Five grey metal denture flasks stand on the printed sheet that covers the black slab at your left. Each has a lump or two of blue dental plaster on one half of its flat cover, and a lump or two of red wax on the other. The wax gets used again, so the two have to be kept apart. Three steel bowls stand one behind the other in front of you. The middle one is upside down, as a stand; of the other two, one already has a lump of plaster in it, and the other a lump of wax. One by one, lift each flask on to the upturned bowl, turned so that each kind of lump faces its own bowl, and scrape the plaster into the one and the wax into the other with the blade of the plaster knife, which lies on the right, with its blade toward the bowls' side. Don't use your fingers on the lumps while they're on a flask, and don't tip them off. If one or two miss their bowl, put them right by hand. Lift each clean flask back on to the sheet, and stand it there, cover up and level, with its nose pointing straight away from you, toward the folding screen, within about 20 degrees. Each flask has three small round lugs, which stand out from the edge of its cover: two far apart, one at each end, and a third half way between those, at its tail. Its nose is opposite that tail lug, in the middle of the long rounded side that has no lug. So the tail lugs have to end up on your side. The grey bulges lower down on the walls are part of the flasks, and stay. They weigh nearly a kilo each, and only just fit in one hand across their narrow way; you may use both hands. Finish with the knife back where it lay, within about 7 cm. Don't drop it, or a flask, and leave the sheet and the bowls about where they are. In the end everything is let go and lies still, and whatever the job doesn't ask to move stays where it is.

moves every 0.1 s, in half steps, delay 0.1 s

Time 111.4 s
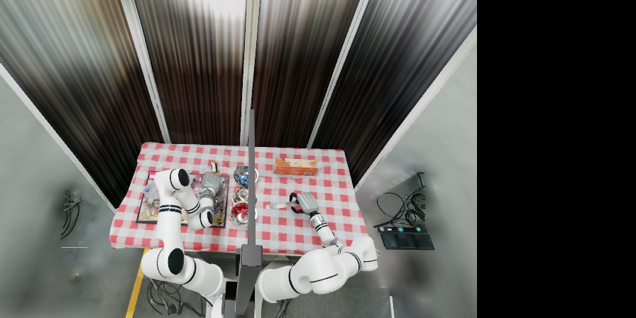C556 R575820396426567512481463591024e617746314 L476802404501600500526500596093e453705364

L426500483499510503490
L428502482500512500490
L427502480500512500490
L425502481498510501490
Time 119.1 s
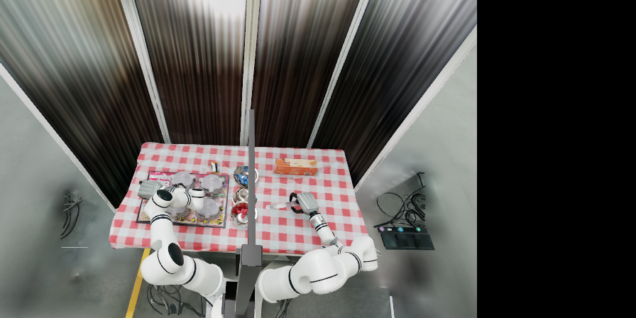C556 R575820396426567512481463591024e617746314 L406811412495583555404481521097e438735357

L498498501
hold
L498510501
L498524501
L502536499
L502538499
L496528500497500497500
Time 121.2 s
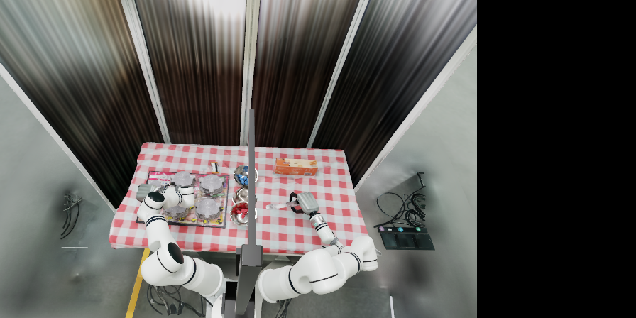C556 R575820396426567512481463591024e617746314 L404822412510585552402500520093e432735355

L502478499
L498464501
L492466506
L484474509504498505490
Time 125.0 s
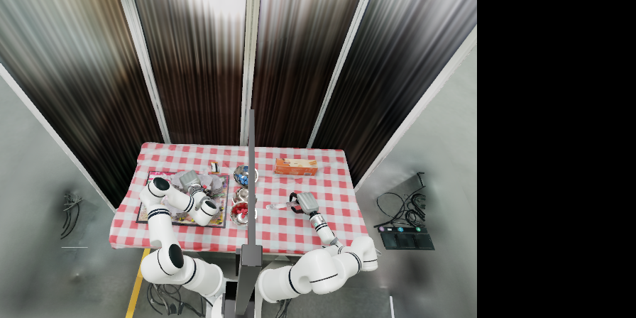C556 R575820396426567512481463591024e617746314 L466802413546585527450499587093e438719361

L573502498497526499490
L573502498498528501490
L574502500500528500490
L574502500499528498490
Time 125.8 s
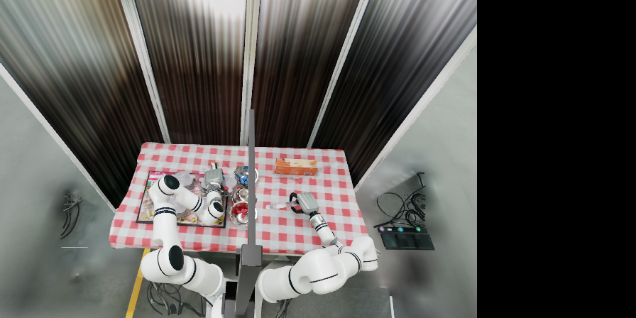C556 R575820396426567512481463591024e617746314 L494802413552585508485500599093e446717363

L574500500497528499490
L571500499498526501490
L571508499500526500490
L571516499499526498490e517518499
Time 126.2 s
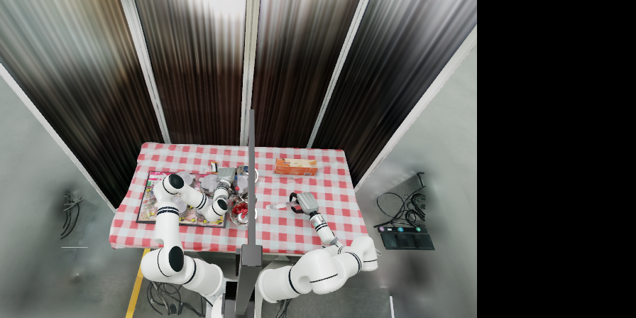C556 R575820396426567512481463591024e617746314 L508802414553585498504500600093e450717364

L550538495497518499490
L531554496499510498490
L510550494
L503536492
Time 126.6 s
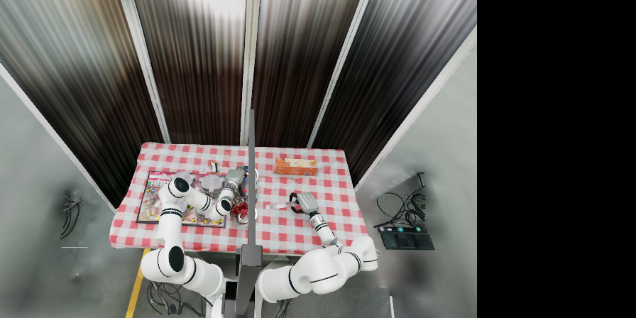C556 R575820396426567512481463591024e617746314 L517808414552585493515499599093e453722363

L503522497
L501518497
L500512496
L502506495
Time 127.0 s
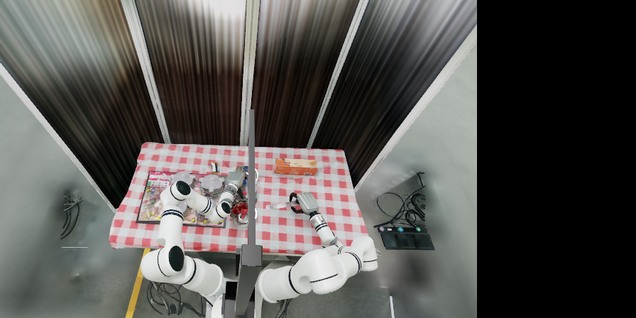C556 R575820396426567512481463591024e617746314 L517813414552585492515499599093e454726362

L503502497497500499515
L501502497497500499515
L501502497497500499510
L501508493
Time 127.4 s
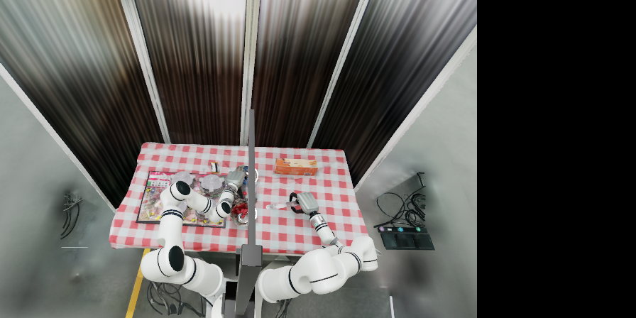C556 R575820396426567512481463591024e617746314 L517813415553585493515499599096e454726362

L501508493
L500506494
L500494496
L499482498
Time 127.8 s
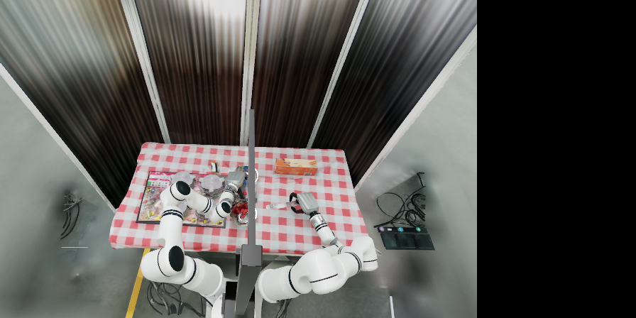C556 R575820396426567512481463591024e617746314 L517813414553585492515500599096e454726363

L501468502
L499460503
L501456502
L501454502
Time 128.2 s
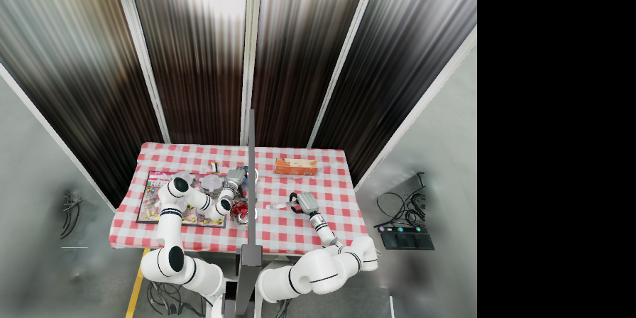C556 R575820396426567512481463591024e617746314 L517807414553585491516501599096e453721363

L501472502
L499490503
hold
hold
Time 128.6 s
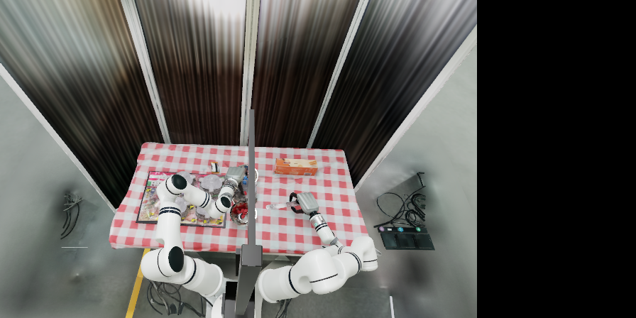C556 R575820396426567512481463591024e617745314 L517802414553585492515500599096e452717364

hold
R496486510497506493490 L484500498504500505500
R489472522493512488490 L471500499508500510500
R484454535488520486490 L452498500511500515500
R484450539486524482490 L442496500512500519500
R471446540481524486490 L435496501515500520500
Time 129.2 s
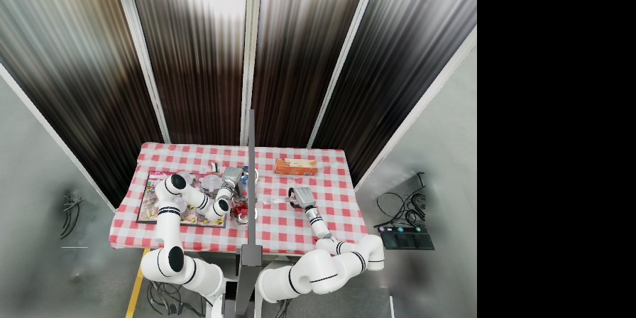C556 R573814401438577515485469594024e620740315 L511802414546589496516496599096e451717364

R467452542479524487490 L436496498515500520500
R451472538474522489490 L436496498515498520500
R442494533471518488490 L437496500515498520500
R436510522474512494490 L439496499514498518500
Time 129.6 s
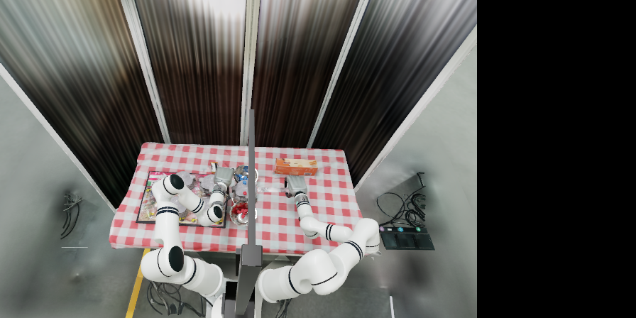C556 R568807408450586512495483598024e617734326 L500801413535594505517489598096e449716364

R438520513477506497490 L441498498514498518500
R446518505486504497490 L456500499510498513500
R447510502494502500490 L472500496506498508500
R448506500 L488500498
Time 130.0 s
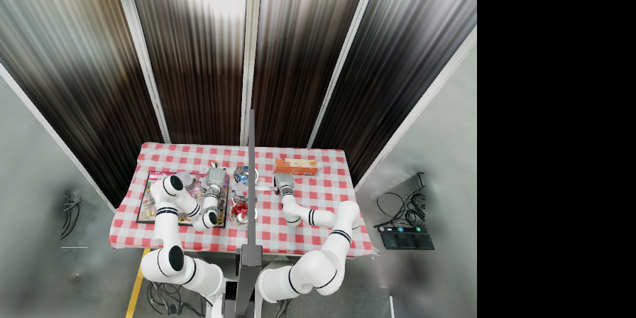C556 R554810411455589501501500600024e603732341 L488800413522596514517482597096e448718363

R449500502 L496502500
R456498503
R467498503
R486500514
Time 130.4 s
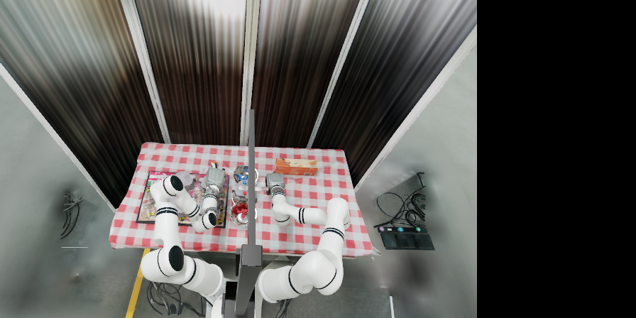C556 R545811412454589500501500600024e596734345 L487800413521597515517481597097e448718363

R495500526500502500490
R502498540500506500490
R499498546500506500490
R499498546500506500490
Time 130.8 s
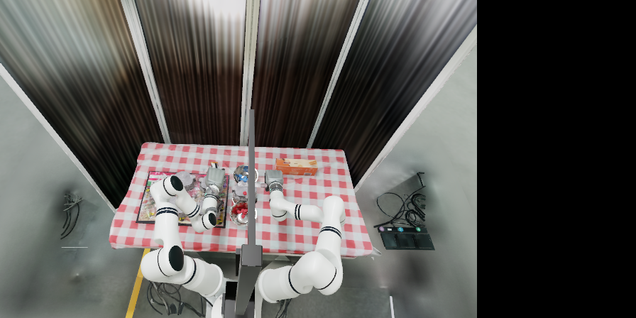C556 R544811416455589501503500600024e593734347 L487800413521597515517481597097e448718363

R499498544500506500490
R495498509501500502490
R493498473501496502490
R496502450500492500490
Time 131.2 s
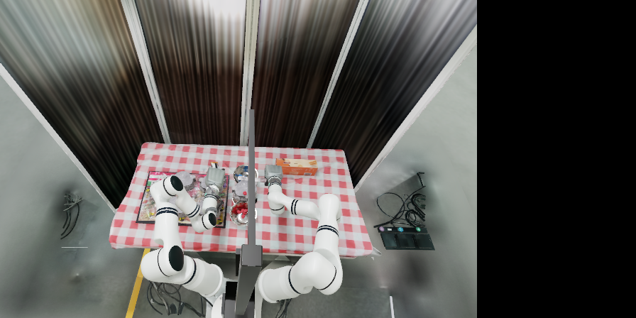C556 R544810422454589502505500600024e590733348 L487800413521597515517481597097e448718363

R501500445500492500490
R502500443
R502500443
R500500444501504497490
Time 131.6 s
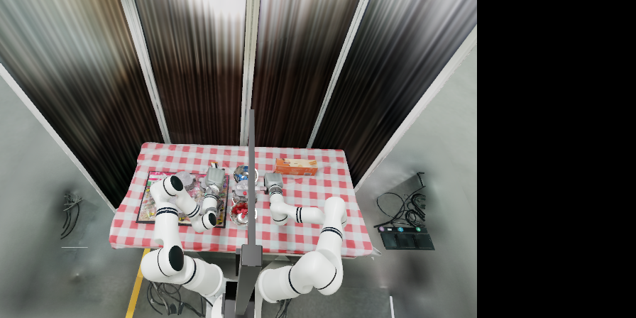C556 R543810412454589500501500600024e594734346 L487800413521597515517481597097e448718363

R500500442
R496502443500504500490
R499502446500506500490
R515496468501500502490
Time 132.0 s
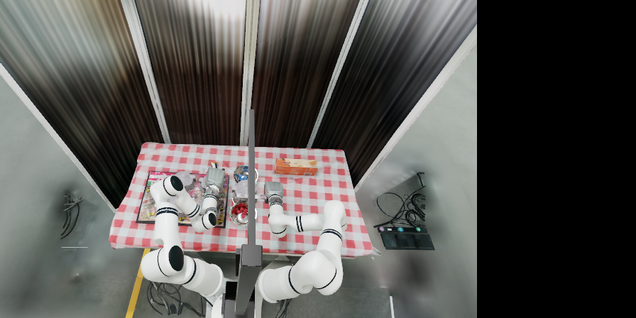C556 R543810399455589502504500600024e596737344 L487800413521597515517481597097e448718363

R532492489500494504490
R557490502505490507490 L516500498500500506500
R563494500508484510490 L532502498502498510500
R568506498512484512490 L558500498504498514500
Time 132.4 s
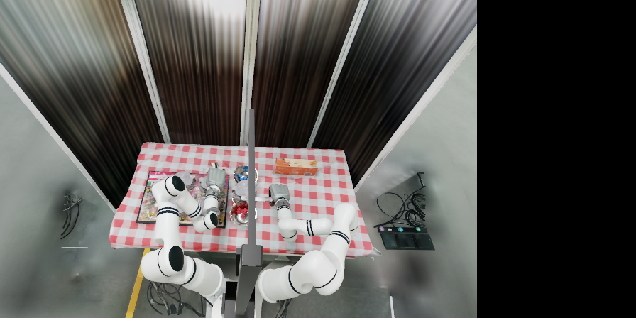C556 R550809397450587502499498600024e605735338 L489801413518597515517482597097e452719363

R566512497514484514490 L564502497504498520500
R567522494519482514490 L571502494504498520500
R562526494523482514490 L567504494504496520500
R539524490512488504490 L543502495502498510500
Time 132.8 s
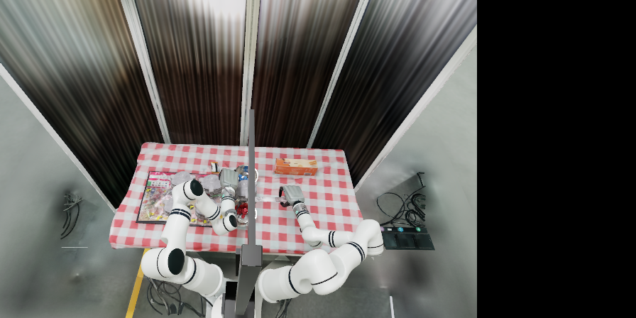C556 R563811397438578507490484598024e619733323 L501801413503598518519481596097e467722362

R527522493512488502490 L537502495503498507500
R522518500514490512490 L536500498503498512500
R535526496513490505490 L543502495502500510500
R517516495510492502490 L529502497500498506500
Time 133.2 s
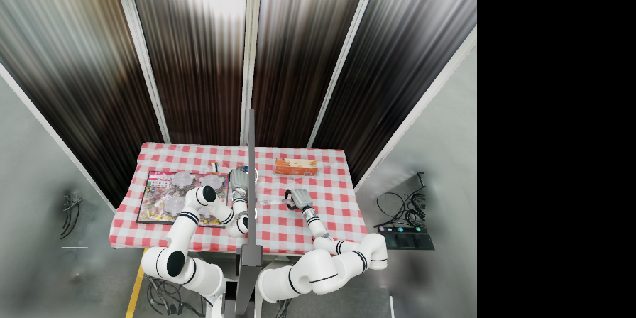C556 R569815397432573509486474596024e622738314 L508802412494598520519481596097e478725359

R514514496509494501490 L523502497500498506500
R510512498509494505490 L521500498502498506500
R514512498508494503490 L520502496502500504500
R510508498506494504490 L518502497500500504500
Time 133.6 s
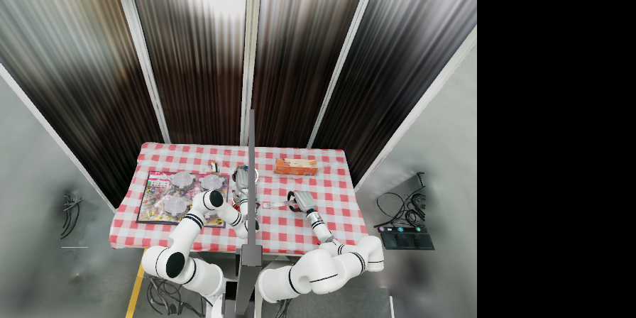C556 R573818396429570511483468593024e620742313 L513802412489597522519481596097e483727356

R508508499506496504490 L516500498500500504500
R506508500505496502490 L518500497502500504500
R506508500506494504490 L516502498502500504500
R504506500505496502490 L512502497
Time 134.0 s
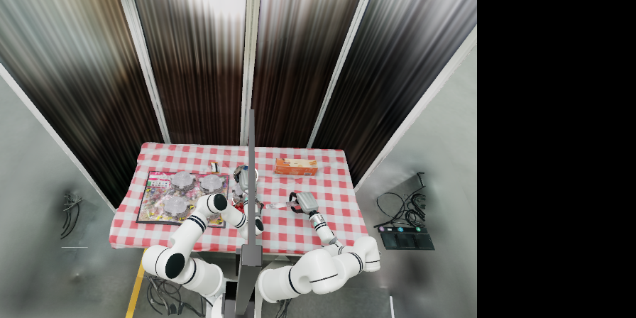C556 R575819396427567512482464591024e618745313 L516802412486596522520481596097e487728353

R499504498 L506500498
hold
hold
hold
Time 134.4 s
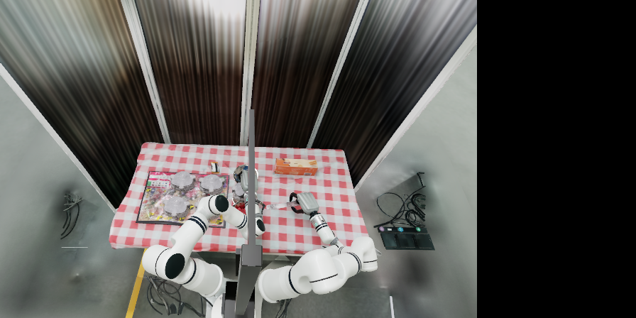C556 R575820396426567512481462591024e617746314 L517802412485596522520481596097e488729352

hold
L500512500500498500500
L499526498
L500536496498496501500
L499536498
L502528506
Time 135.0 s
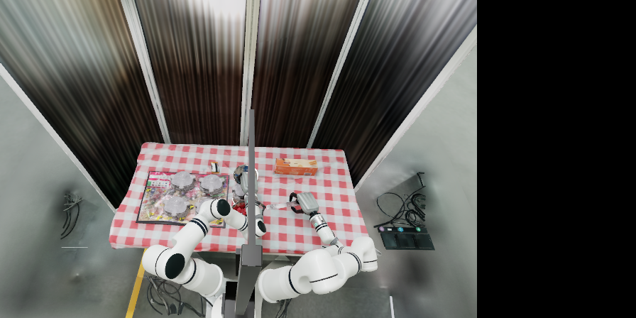C556 R575820396426567512480462591024e617746314 L516807412485596522517481597097e489733350

L504522514498500501500
L502518514488500503500
L502518510477500503500
L500516504475498502500e497472514
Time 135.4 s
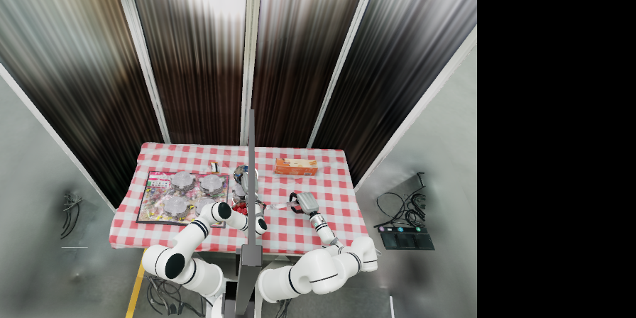C556 R575820396426567512480462591024e617746314 L517812414482597516518488598097e490734349

L498514501477498501500e500474511
L502508499487500501500
hold
L502500499500500500468
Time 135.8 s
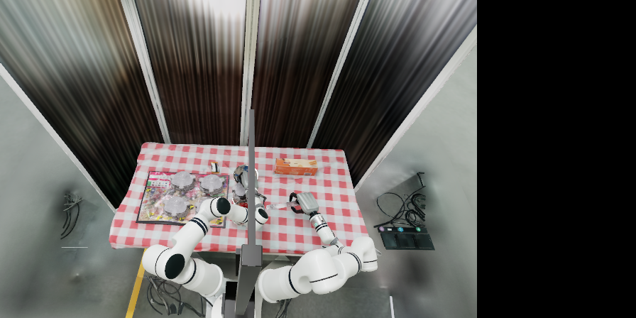C556 R575820396426567512480462591024e617746314 L517814414481598503517500599097e489731351

L501500497500500500468
L499500498500500500480
L500500500500500500480
L500500500500500500480
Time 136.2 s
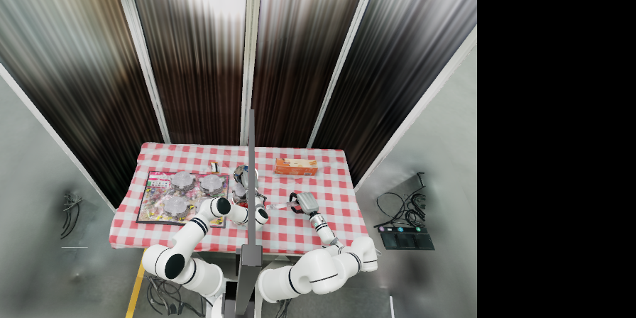C556 R575820396426567512480462591024e617746314 L517814414481598503517500599093e489731351

L502496506
L503492512
L502478510
L500462506
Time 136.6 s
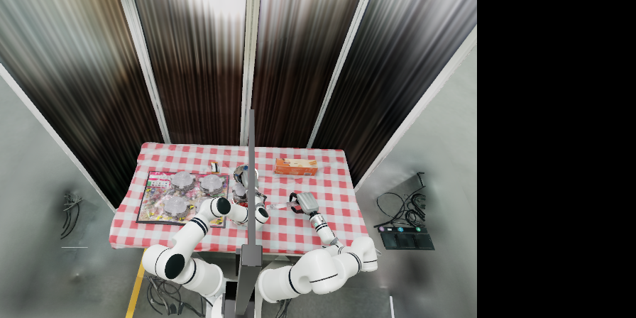C556 R575820396426567512480462591024e617746314 L517814414481598502517501598093e489730351

L498464510
L494472518507498501490
L497484514
L498486512
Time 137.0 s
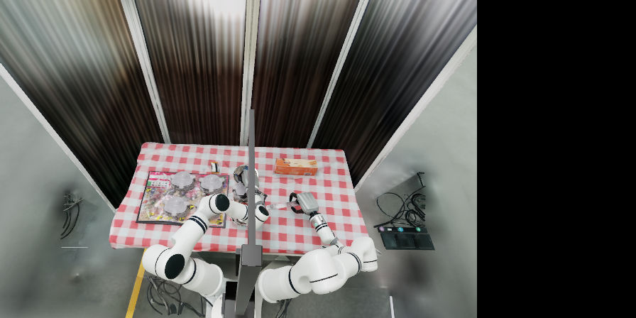C556 R575820396426567512480462591024e617746314 L517811414482598501517502598093e489727353

L498486512
L498488510
L498488510
L499492507
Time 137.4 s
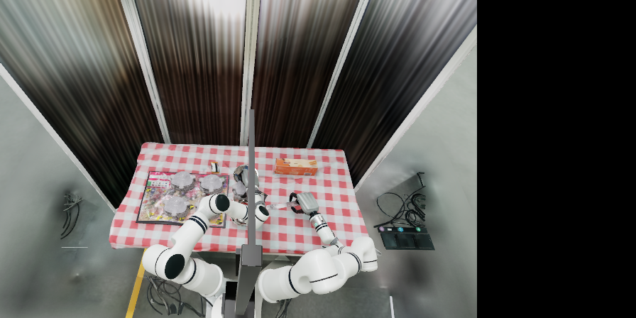C556 R575820396426567512480462591024e617746314 L517810414481598502517501599093e489727353

L500496504
hold
hold
R513504499493512494490 L497484497
R525506498489524489490 L493468494
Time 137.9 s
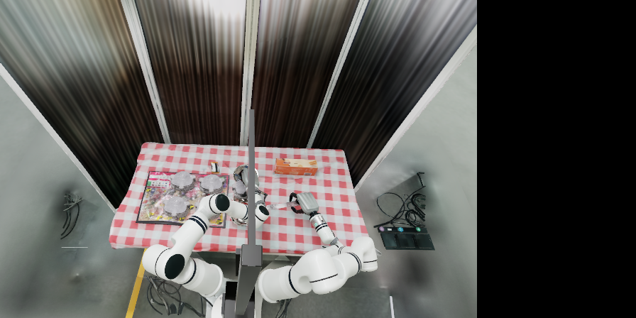C556 R575820396428568512481463591024e617746313 L517809415481598503517500598093e488726353

R534506499485532491490 L471462497500500500490
R537508500484534492490 L451466496499502498490
R534508499480534493490 L432482498500502500490
R534506499481534495490 L425492503501504502490
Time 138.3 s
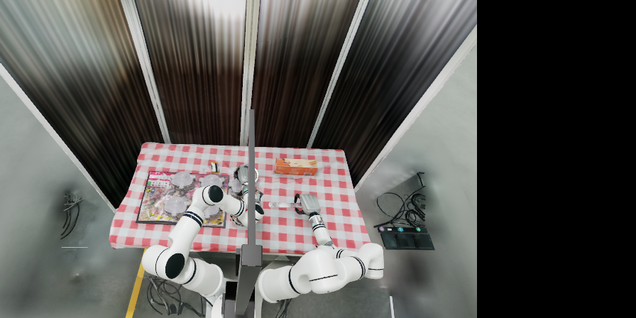C556 R582822395439577519497474596024e620744308 L511803413482598503519500598093e482719358

R534506499481536497490 L426500500
R536508498481536495490 L425500503500504500490
R532512498481534497490 L427500502500504500490
R530512500481534497490 L425500501500504500490
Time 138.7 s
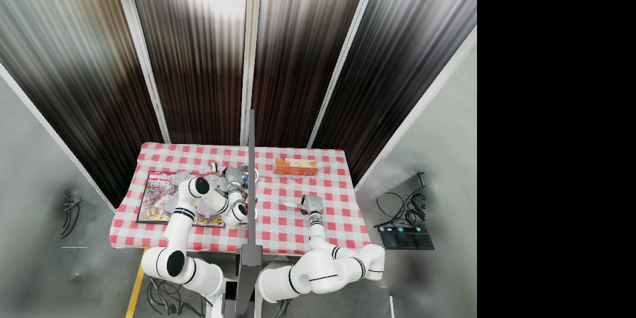C556 R589824394448583521516485598024e620745307 L499802414482598504522500597093e471716362

R529526501481532495490 L428500499500504500490
R527536502481530497490 L426500500498504501490
R517542499487518499490 L428502499498504501490
R507540501494510500490 L426502500500504500490
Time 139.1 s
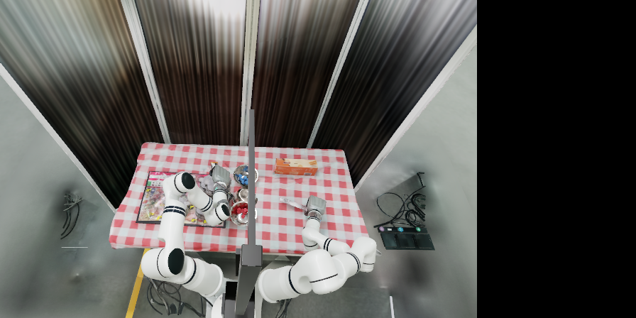C556 R596830394457588519538498592024e616748314 L482802414482598505526500596093e458712364

R501532502 L428502498500504500490
R496522502 L428502498498504501490
R499508503 L428504498497504499490
R496502502 L426502500500504500490
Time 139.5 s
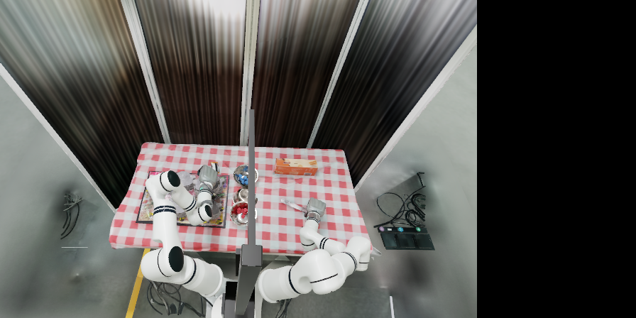C556 R597836394458589519541500591024e613750316 L468802414482598506530500595093e445709363

R497500503503498501527 L426502498498504501490
R497500503501498502527 L428502498498504501490
R500498500500500500516 L428502498
R502496499500502500506 L428502498500502500490
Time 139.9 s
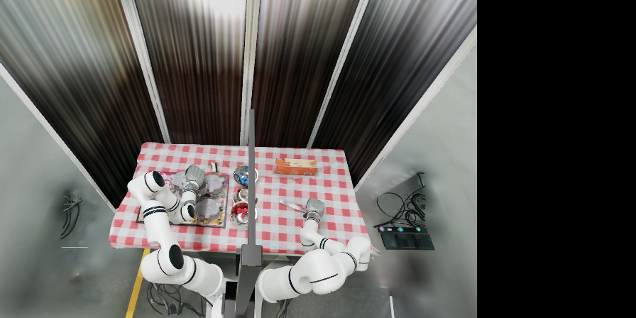C556 R596836394457588519541500591038e613750315 L454802414482598506534500594093e434706360

R499482503 L428502498499504498490e440488471
R499468503 L424502499500504500490
R501452497504496500500 L422500500498502501490
R502444490507492501500 L424502499498504501490
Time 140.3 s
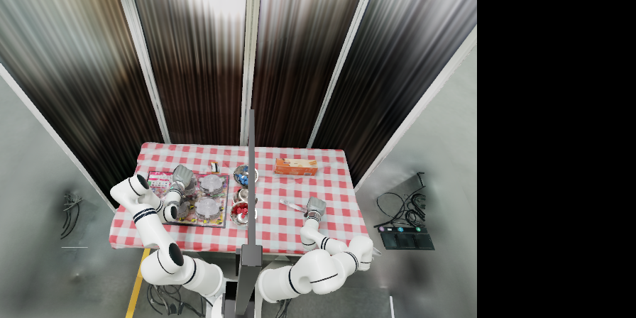C556 R596833394457588519541500591039e614749316 L442802414483598507537500593093e424704355

R508452473512484502500 L425500501
R510462461517476504500 L424500499501502502490
R509474453517472504500 L426500498500504500490
R508476451517470504500 L424500499
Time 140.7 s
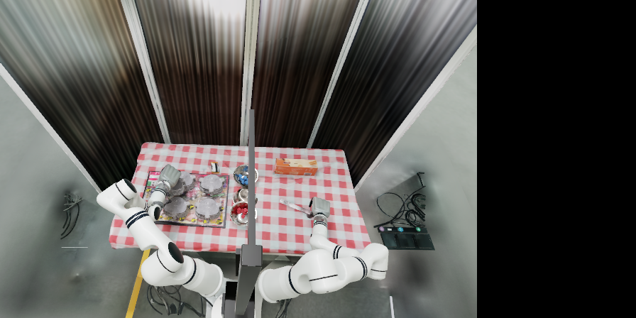C556 R597822388452584523529491595039e622741305 L426802414483598507541500591093e415702349

R506476452515470505500 L422500500501502502490
R510478450515470505500 L423500502501504502490
R509480453515470505500 L428514499
R509484453513470501500 L431526500501502502490
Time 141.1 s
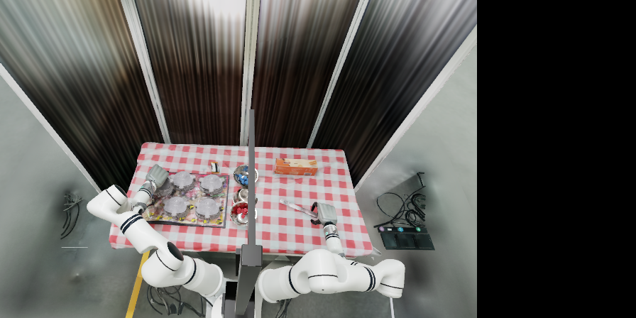C556 R598816379441577523512480597039e627734292 L412803414483598508544500590093e410703344

R506492474508482499500 L454548499
R504500490500494496500 L474556500
L494540500
L496530502
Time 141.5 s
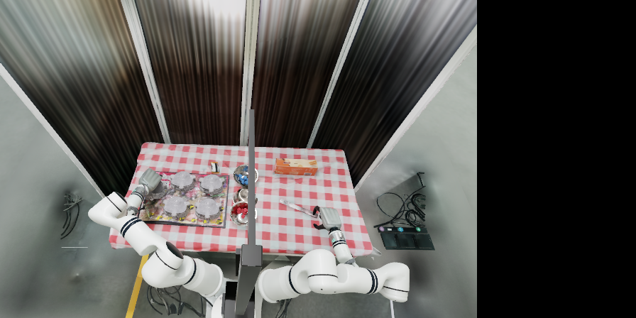C556 R599814375439577520502476597039e628731289 L404812414482598507546502589093e408712342

L496528506
L497530503
L500526500
L498514501
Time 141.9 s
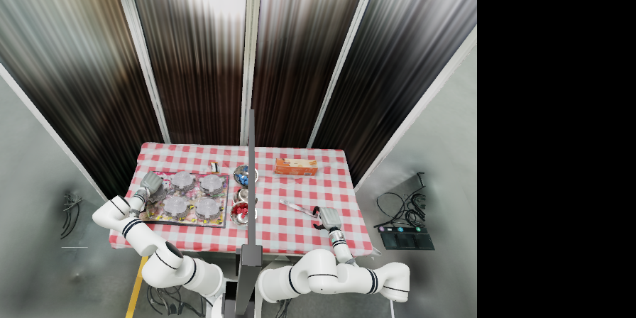C556 R599814375439577520502476597039e628731289 L404818414482598508546501589093e408718343

L496510502
L495510504
L497512503
L499510503
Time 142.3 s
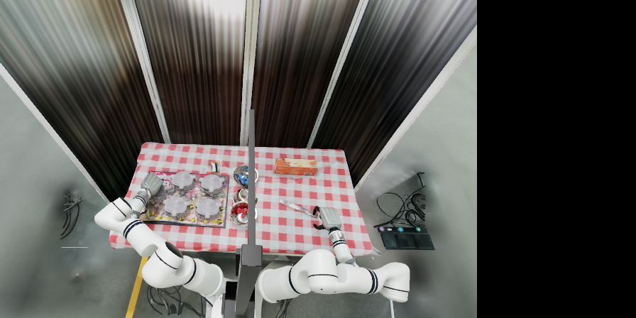C556 R599814375439577520502476597039e628731289 L404821414482598508546501589093e408721342

L496510502
L494512502
L496506502
L497504499
